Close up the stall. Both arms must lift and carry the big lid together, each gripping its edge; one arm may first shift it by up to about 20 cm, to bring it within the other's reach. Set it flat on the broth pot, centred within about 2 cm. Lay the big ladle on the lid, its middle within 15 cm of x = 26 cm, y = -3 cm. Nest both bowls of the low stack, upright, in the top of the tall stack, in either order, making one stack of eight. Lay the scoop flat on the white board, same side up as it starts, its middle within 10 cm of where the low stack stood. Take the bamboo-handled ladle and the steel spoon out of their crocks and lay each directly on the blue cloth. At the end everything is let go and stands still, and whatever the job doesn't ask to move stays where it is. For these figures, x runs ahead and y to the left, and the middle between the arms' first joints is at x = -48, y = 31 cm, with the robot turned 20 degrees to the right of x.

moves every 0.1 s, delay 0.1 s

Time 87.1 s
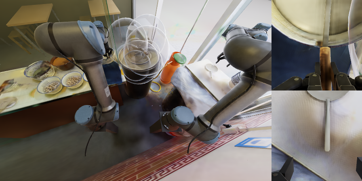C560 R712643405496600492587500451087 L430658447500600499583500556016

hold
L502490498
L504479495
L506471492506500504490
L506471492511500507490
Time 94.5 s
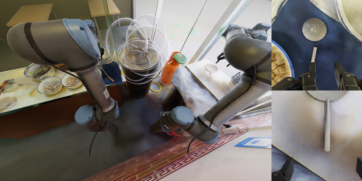C560 R712643405496600492587500451087 L409649433493600502564503577029

L391501542498498495500
L406503529499499496500
L437504515499499497500
L471503506
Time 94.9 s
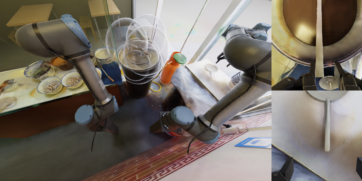C560 R712643405496600492587500451087 L372649448499600500562501578029

L494501501
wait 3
L501506500
L501512501
L501518501500501500500
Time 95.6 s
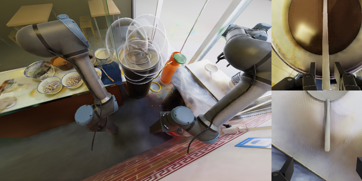C560 R712643405496600492587500451087 L368651449500600500562500578029

L502518501
L502518501
L502515501500501500500
L501516500
